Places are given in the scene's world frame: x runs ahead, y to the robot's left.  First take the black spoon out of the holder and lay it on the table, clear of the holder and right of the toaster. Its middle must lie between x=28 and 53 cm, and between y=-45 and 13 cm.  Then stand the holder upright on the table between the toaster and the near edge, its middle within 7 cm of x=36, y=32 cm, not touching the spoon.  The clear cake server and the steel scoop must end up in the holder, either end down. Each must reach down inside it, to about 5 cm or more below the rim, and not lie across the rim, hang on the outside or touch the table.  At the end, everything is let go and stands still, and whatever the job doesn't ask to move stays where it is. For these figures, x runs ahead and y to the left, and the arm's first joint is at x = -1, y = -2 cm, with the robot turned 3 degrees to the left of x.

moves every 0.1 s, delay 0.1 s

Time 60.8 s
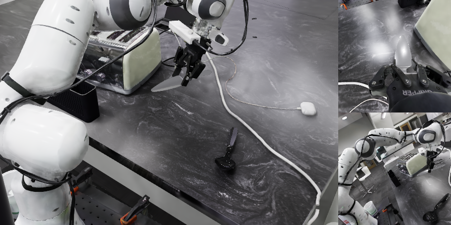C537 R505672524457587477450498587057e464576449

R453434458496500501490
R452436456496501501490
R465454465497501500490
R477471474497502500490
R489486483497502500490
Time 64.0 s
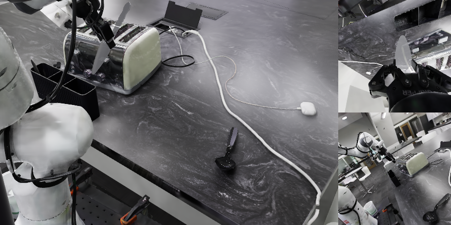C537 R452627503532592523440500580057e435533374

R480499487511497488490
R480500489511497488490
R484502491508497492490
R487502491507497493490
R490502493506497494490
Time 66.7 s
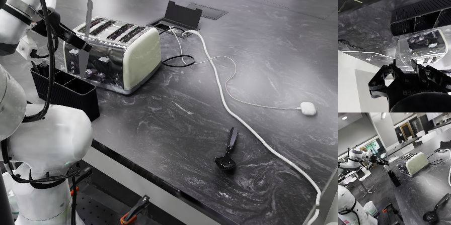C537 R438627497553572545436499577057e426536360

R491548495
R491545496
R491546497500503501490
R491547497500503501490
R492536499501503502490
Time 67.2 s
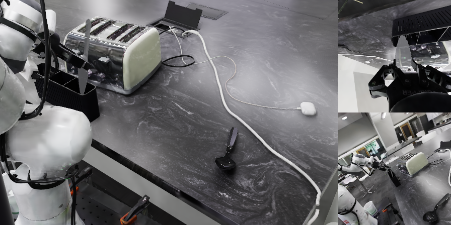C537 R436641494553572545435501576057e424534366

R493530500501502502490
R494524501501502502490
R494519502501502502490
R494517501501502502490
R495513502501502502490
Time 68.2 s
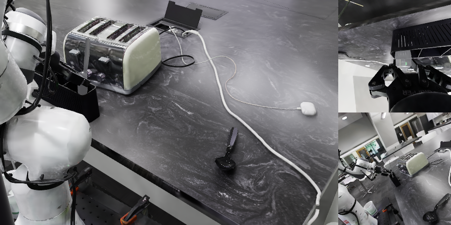C537 R434653492553572544435502576057e423533376

R497503503501502501530
R497503503501502501524
R498501504500501501515
R499500504500501500507
R499499503
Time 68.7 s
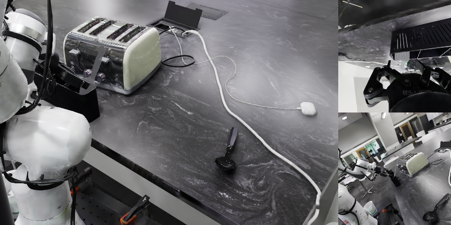C537 R433654493553573544436500577087e423533377

hold
hold
R502499499
R502499499
R502499499
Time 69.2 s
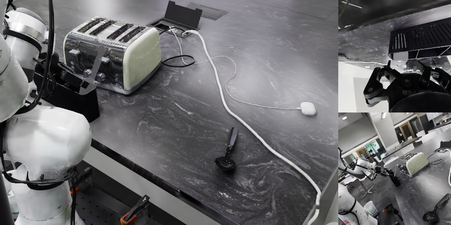C537 R433654494553573544437500577087e423533378

R501499499
R494485494
R487471489
R481457484
R479447481
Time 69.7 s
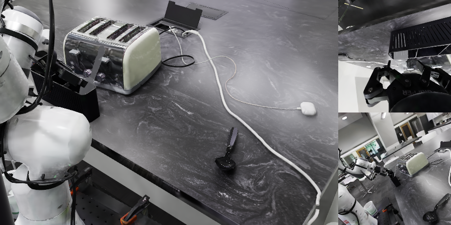C537 R431651493554573542438500579087e423533375

R480443479
R482444477
R490460482
R496476487
R501490492499498502500
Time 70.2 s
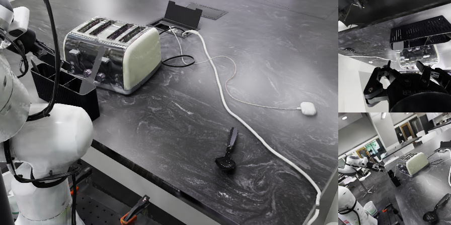C537 R423634488555571544438500578087e425536358

R503499494498498502500
R503502494497498502500
R502502494498498502500
R500500496
R499499497
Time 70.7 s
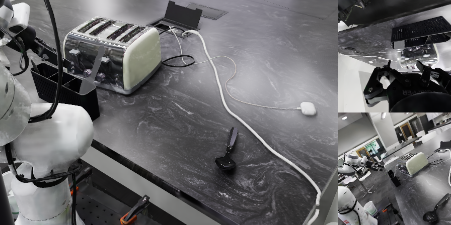C537 R424632486554572543437501578087e427537355

hold
hold
R499501502
R499501502
R499501502
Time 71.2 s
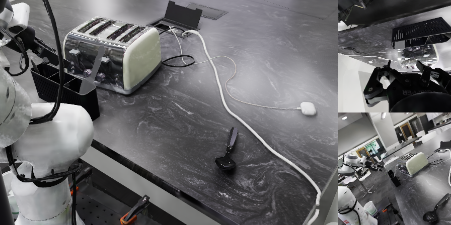C537 R424632485553572544436500577087e427538353

R500501502e503498505
R500501502e503498505
hold
R499501502
R499501502
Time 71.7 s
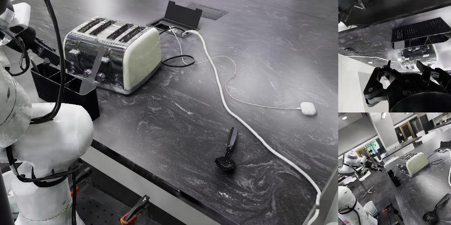C537 R424632485553573544437499577087e428538353

hold
hold
hold
hold
hold
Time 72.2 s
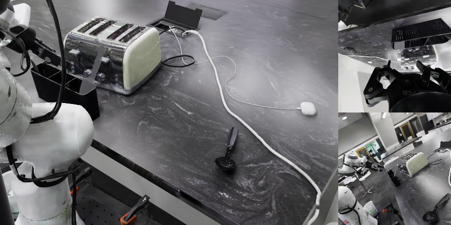C537 R424633485553573544436500577087e428538354

R500498501
R500498501
hold
hold
hold
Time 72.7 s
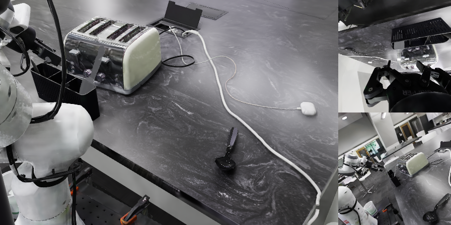C537 R424632486553573544436500577087e428538354

hold
hold
hold
hold
hold
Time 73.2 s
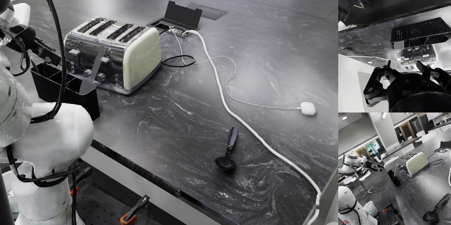C537 R424632486553573544436499577087e428538354

hold
hold
hold
hold
hold
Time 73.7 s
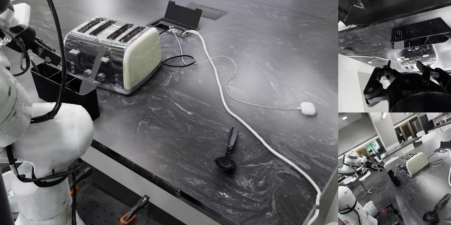C537 R424632486553573544436499577087e428538354

hold
hold
hold
hold
hold
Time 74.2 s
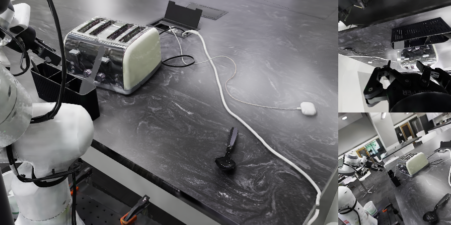C537 R424632486553573544436499577087e428538354

done
